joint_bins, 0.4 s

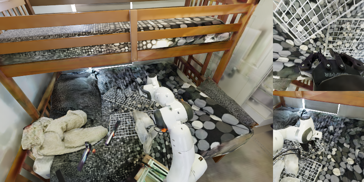R joints 68 27 -24 -95 3 127 35, 496 -492 246, -1 -16 -99, 99 16 -3, 41. Camera 73 351 1192, 45 -60 -66, -81 -59 -2

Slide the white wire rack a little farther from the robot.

129 129 126 129 130 128 127 117
